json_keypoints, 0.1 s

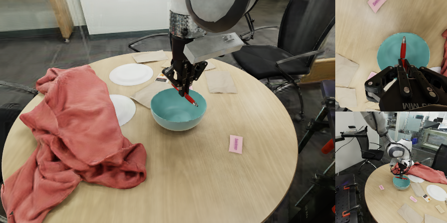R 596 31 117, 2 -1 -100, 59 81 0, 11. Camera 449 483 447, 31 -69 -65, -92 -39 -1
{"arm": {"points": [593.6, 33.2, 236.9, 586.8, 18.9, 117.0, 605.1, 43.8, 117.0]}}

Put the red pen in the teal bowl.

{"arm": {"points": [605.7, 35.4, 233.2, 599.6, 27.2, 113.2, 612.0, 43.6, 113.2]}}
